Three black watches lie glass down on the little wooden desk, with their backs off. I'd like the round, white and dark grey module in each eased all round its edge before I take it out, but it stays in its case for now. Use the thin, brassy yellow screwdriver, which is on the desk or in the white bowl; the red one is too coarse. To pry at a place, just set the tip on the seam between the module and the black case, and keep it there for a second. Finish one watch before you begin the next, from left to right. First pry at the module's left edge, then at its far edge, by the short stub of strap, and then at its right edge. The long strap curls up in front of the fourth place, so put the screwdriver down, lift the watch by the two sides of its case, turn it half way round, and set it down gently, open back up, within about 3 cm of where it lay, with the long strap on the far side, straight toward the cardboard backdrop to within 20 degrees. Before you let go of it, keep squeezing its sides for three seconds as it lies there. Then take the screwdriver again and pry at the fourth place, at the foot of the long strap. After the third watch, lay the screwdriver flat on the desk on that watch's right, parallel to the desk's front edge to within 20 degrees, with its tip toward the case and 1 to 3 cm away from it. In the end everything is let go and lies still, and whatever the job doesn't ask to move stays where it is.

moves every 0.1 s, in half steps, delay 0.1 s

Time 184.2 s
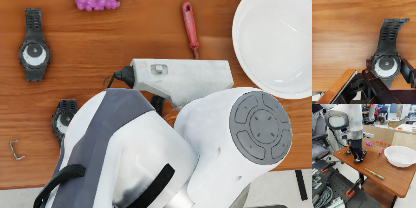C573 R548679258499600501600501506049e505537180

R504506496
R504506496
R504506496
R504506496
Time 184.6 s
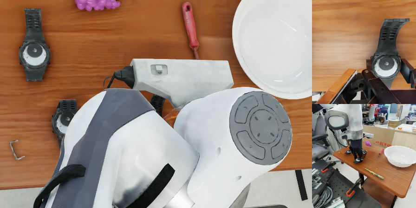C573 R548679258499600501600501506049e505537180

R504506496
R504506496
R504506496
R504506496
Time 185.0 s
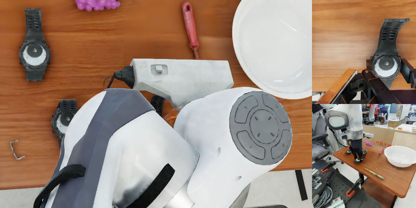C573 R548679258499600501600501506049e505537180

R504506496
R504506496
R504506496
R504506496
